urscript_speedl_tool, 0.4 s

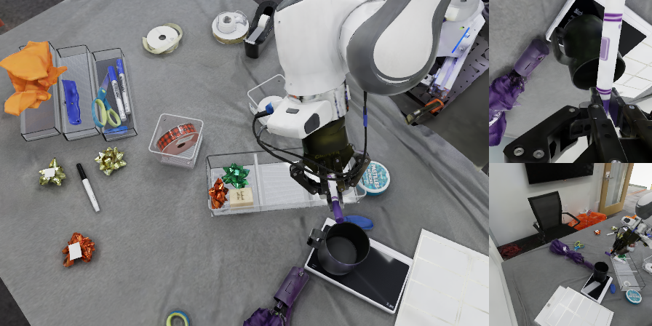R 158 671 264, 24 81 -53, 97 -21 10, 15. Camera 863, 0 89 45, 100 0 0

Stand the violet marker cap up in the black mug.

speedl(in_tool([-0.086, 0.048, 0.039, -0.19, -0.43, -0.46]), a=5)
rq_move(255)
